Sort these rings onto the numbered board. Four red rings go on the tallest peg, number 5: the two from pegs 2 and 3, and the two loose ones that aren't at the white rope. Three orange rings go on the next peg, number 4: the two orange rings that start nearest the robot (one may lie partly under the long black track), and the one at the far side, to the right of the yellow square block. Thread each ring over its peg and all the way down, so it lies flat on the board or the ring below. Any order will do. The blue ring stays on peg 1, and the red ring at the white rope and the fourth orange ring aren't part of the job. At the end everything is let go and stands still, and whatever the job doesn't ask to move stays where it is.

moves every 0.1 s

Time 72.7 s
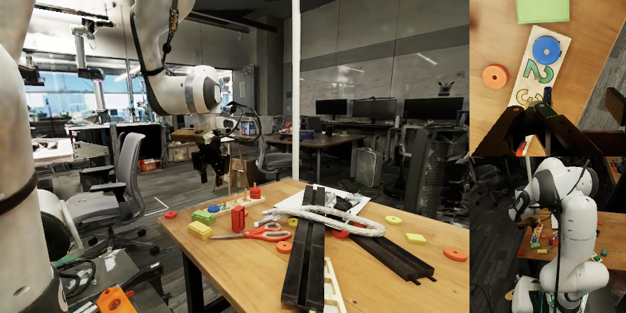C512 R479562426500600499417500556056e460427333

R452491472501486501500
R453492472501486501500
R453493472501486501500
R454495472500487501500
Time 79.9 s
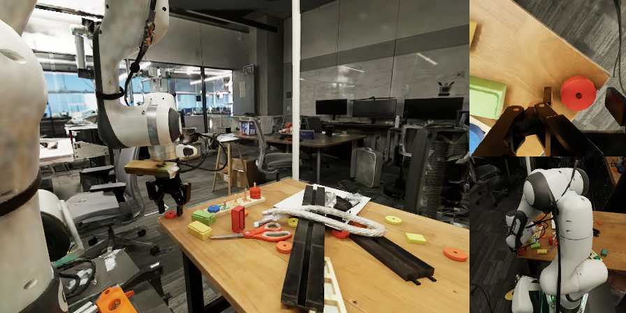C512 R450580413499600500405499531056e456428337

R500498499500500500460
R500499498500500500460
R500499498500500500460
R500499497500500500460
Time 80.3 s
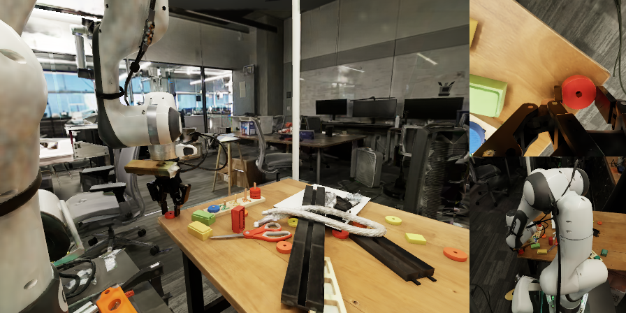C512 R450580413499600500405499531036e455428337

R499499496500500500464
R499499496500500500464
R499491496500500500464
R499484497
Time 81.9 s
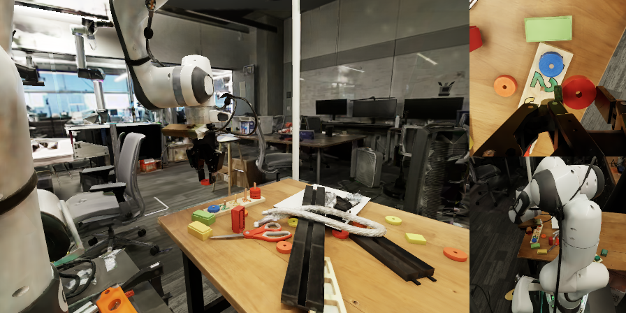C512 R479557421502600502419500558036e455423326

R532508522498510503490
R539507524498512503490
R530508520498509502490
R532509521497509502490
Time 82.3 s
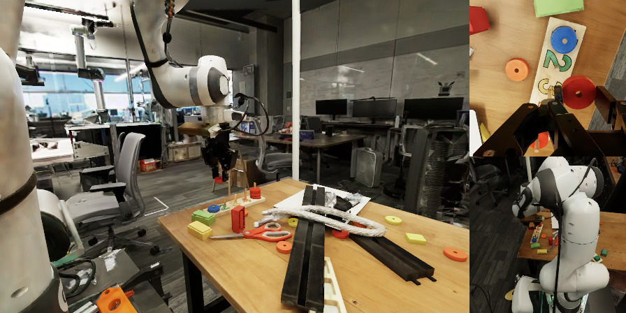C512 R489557425501600503425499566036e460425329

R534509522497510502490
R540509524497511502490
R544509526498512502490
R544510525498512502490
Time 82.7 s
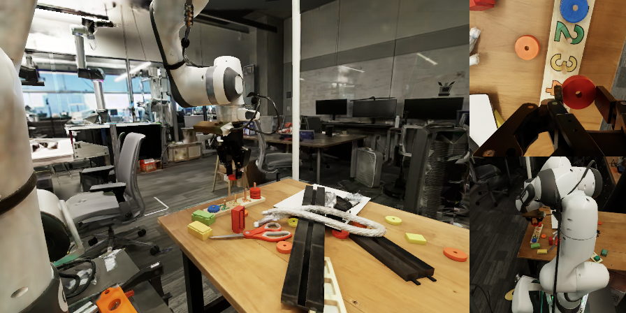C512 R500556430501600502433499574036e464428333

R539511523498511502490
R526511518497507502490
R521512516497506502490
R517513514497505502490
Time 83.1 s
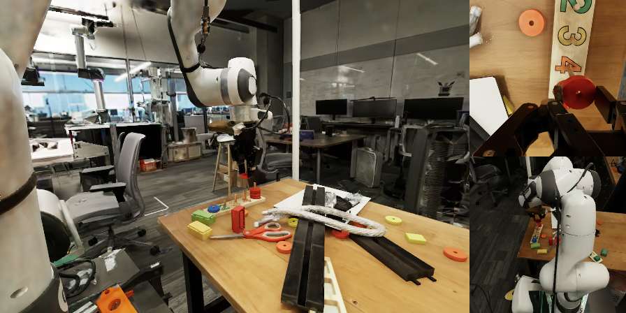C512 R509557434501600502439499579036e469432337

R517513513498505502490
R516513512498505502490
R512512510497504502490
R510513508497503502490
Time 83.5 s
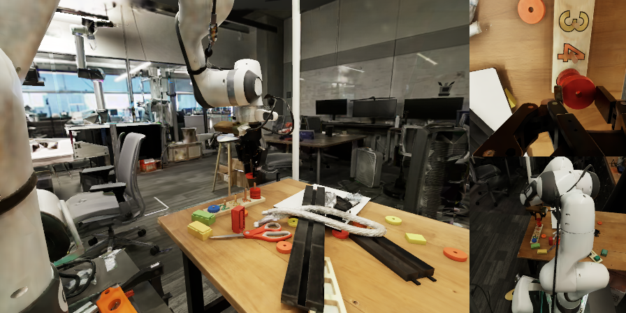C512 R513558436501600503442498581036e471434338

R508514508497502502490
R508516507498501502490
R506516506498501501490
R504515505
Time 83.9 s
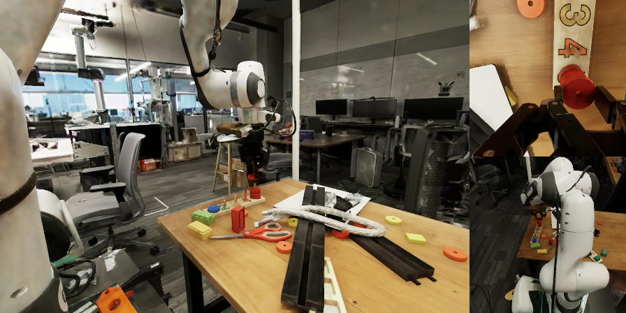C512 R515559437501600502443499582036e472436340

R503515505
R502514505
R502513505
R502513505
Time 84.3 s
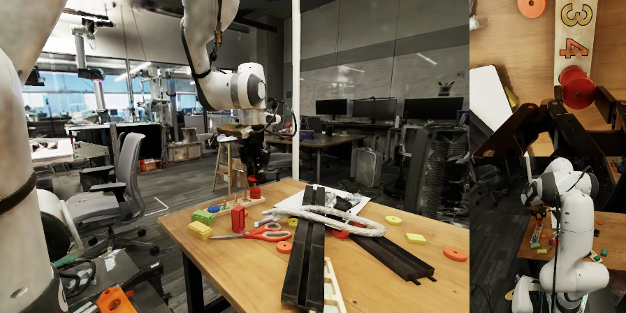C512 R515560436500600502443499582036e472436340

R502512505
R502511505
R502511506
R502511506
R501510505
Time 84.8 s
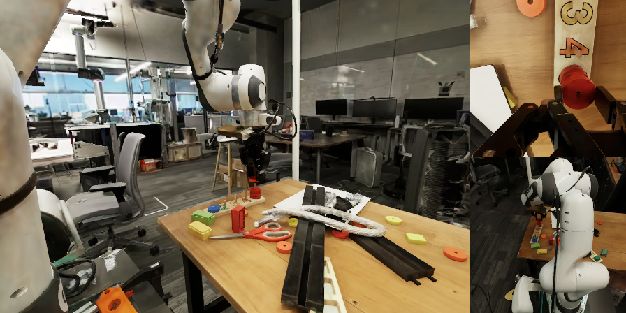C512 R516561437500600501443499582036e473437341

R501508504
R500504502
hold
R499497499
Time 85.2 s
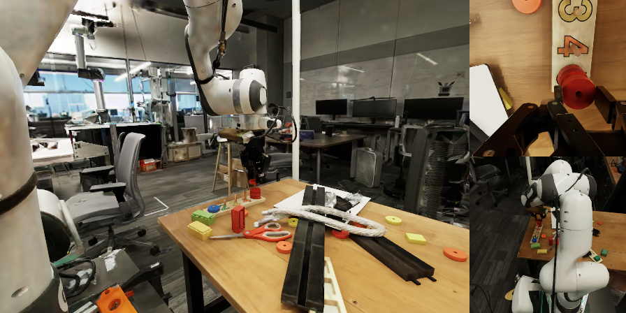C512 R516564438500600501443499582036e474439343

R499497498
R499497497
R499498497
R499498497
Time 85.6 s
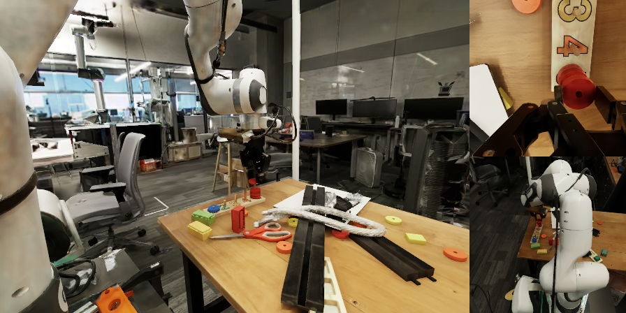C512 R516563438500600501443499582036e474439343

R499498498
R499498498
R499498498
R499498498
R499498498
R499499498
R499500498
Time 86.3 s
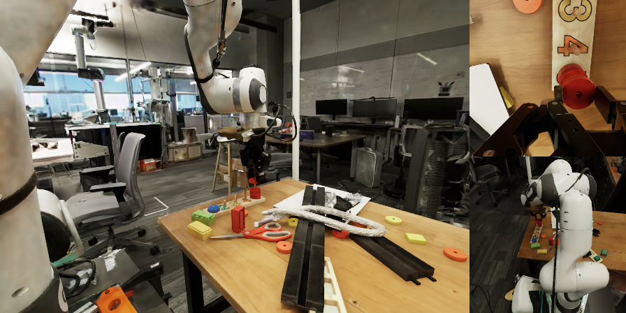C512 R516563438500600501443499582036e474439342

R499500498
R499501498
R499501498
hold
hold
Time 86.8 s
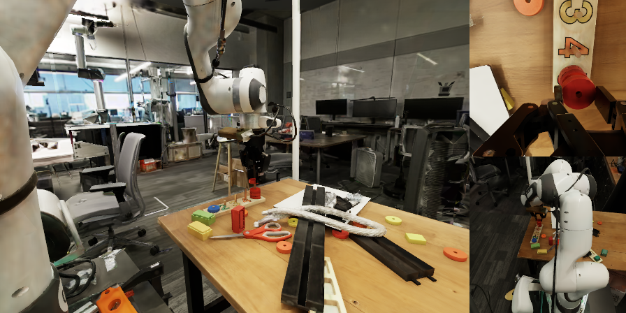C512 R516563438500600500443500582036e474439342

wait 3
R501501503
R502503504
R503504505
R503504505
R503504506
R502504506
R502504506
R502504506
R502504506
R502504506
R502504506
R503503506
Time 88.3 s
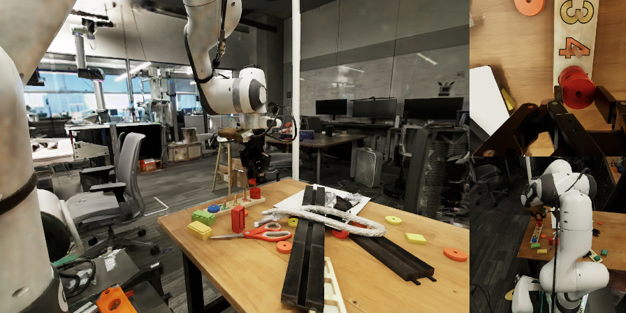C512 R516563438500600500443500582036e474439343

R503503505
R502502504
R501501502
hold
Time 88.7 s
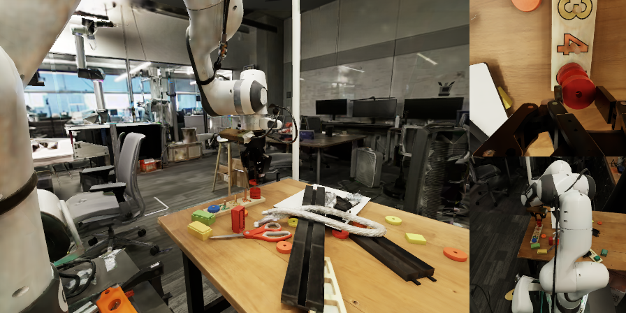C512 R516564439500600501443499582036e474440343

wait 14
R500500499
R500501499
R500502499
R500504499
R500506499
R500509500
R500512500
R500513500
